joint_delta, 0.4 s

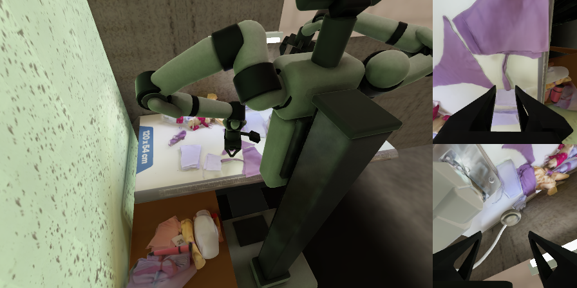R joints 45 106 99 -142 26 -1 -88, 355 -169 352, 28 3 -96, 63 75 21, 89. L joints -41 61 -98 -136 -28 59 -43, 194 125 57, -1 0 -100, -96 27 1, 36. Camera -414 352 741, 69 -18 -70, -25 -97 0

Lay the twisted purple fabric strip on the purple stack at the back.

L536490525542506481517501
